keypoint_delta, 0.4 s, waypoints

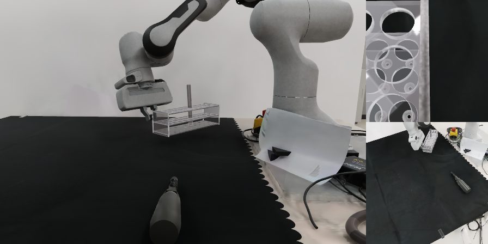R -106 179 934, 28 92 -27, -73 2 -68, 5. Camera 272, 0 21 98, 100 0 0

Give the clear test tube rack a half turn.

R508510455506500521523499520
